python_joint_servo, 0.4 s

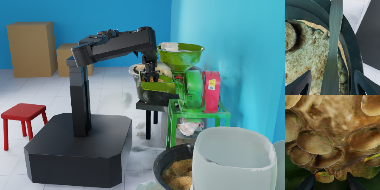R joints -106 13 118 -106 -83 27 74, 356 -42 609, 15 -22 -96, 88 47 3, 37. L joints -63 -76 70 108 98 -60 -70, 239 397 692, 25 -51 -82, -90 -43 0, 54. Camera 488 -1762 1181, -10 93 -34, 99 11 0
right.servo_j([-1.855, 0.226, 2.064, -1.846, -1.449, 0.466, 1.284])
right.gripper.move(0.037)
left.servo_j([-1.099, -1.319, 1.218, 1.881, 1.717, -1.041, -1.225])
left.gripper.move(0.054)

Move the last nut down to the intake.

right.servo_j([-1.845, 0.221, 2.071, -1.829, -1.454, 0.468, 1.293])
right.gripper.move(0.028)
left.gripper.move(0.055)
